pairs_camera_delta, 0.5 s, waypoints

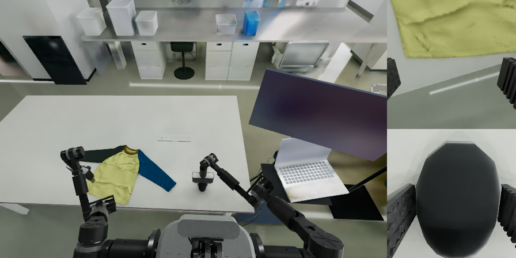R 65 402 1372, 1 64 77, 100 3 -3, 59. L -695 325 1235, 1 64 77, 93 28 -25, 79. Camera 1336, -1 -64 -77

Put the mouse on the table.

R: position x=+0 y=+5 z=+6 rotation rx=-0.1 ry=-0.1 rz=-0.3 grip=+21 | L: position x=+0 y=+0 z=+1 rotation rx=+0.1 ry=+0.1 rz=+0.0 grip=+1
